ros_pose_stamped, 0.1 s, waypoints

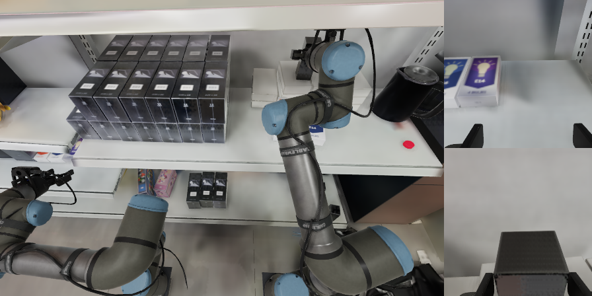R 636 -325 811, 90 -10 -42, -11 -99 0, 74. L 376 676 424, 85 0 -53, 0 -100 1, 88. Camera -57 -76 1187, 60 6 -80, 5 -100 -3
right_pose: {position: {x: 0.6365, y: -0.3249, z: 0.8114}, orientation: {x: 0.841, y: -0.046, z: 0.538, w: 0.027}}
right_gripper: {position: 0.0744}
left_pose: {position: {x: 0.3756, y: 0.6758, z: 0.4238}, orientation: {x: 0.875, y: 0.000, z: 0.484, w: 0.003}}
left_gripper: {position: 0.0876}

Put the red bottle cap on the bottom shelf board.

right_pose: {position: {x: 0.6126, y: -0.3216, z: 0.8129}, orientation: {x: 0.841, y: -0.045, z: 0.538, w: 0.027}}
right_gripper: {position: 0.0742}
